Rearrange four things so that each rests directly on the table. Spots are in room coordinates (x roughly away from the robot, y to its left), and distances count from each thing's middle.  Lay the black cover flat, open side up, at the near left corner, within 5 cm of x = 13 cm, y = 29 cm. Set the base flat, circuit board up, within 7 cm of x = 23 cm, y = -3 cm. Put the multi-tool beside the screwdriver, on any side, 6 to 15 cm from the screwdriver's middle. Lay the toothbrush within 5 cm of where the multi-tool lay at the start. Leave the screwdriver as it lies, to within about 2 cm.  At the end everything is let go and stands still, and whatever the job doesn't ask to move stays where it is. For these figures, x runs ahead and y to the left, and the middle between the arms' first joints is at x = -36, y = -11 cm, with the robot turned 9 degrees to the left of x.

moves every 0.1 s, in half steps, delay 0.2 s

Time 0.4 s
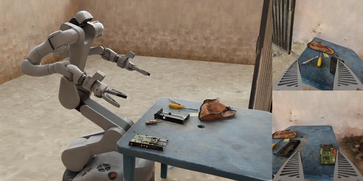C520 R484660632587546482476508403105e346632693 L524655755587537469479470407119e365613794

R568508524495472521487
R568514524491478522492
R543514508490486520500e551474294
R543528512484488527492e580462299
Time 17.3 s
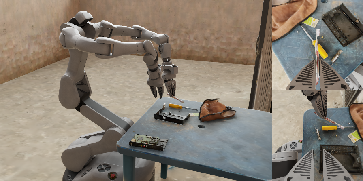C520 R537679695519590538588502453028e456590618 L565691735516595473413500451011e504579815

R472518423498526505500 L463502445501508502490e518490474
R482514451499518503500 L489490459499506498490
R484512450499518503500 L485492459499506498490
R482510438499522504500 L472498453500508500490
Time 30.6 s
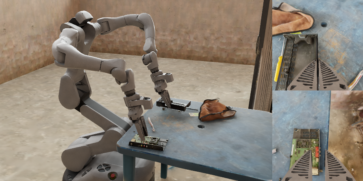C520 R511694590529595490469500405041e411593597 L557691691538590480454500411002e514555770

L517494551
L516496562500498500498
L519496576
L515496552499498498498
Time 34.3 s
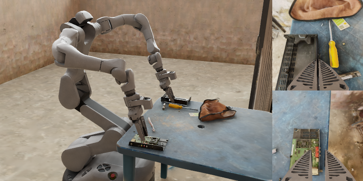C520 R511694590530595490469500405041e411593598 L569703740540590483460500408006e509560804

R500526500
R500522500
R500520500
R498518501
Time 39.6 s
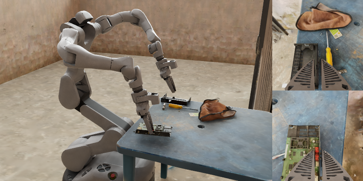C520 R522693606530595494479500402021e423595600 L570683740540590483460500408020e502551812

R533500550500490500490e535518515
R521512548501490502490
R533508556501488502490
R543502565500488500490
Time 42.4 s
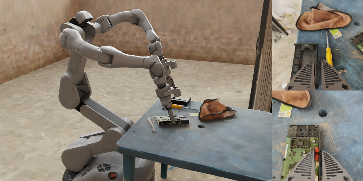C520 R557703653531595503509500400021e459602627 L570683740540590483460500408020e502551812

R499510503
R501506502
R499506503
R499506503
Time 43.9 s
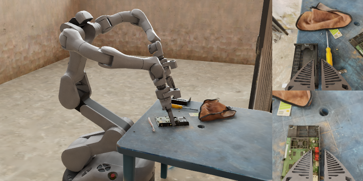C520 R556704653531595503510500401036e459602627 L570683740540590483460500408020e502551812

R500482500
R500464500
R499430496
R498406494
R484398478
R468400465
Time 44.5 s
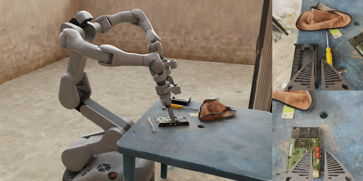C520 R556693654531595503510500400036e459598624 L570683740540590483460500408020e502551812

R463424458
R467444461
R480472475
R496488489
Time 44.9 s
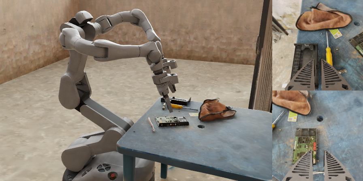C520 R549679648531595503510500400036e455591617 L570683740540590483460500408020e502551812

R499494498
R499496498
R499496498
R500496500
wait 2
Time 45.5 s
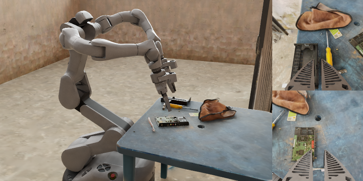C520 R548677647531595503510500400036e453590615 L570683740540590483460500408020e502551812

hold
hold
hold
hold
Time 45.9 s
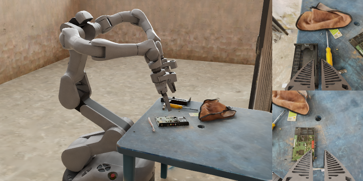C520 R548677647531595503510500400036e453590615 L570683740540590483460500408020e502551812

hold
hold
hold
hold
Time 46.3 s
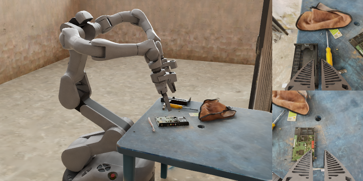C520 R548677647531595503510500400036e453590615 L570683740540590483460500408020e502551812

hold
hold
hold
hold
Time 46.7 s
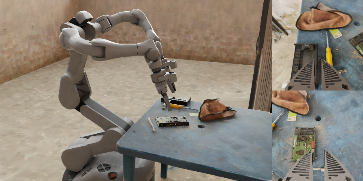C520 R548677647531595503510500400036e453590615 L570683740540590483460500408020e502551812

done
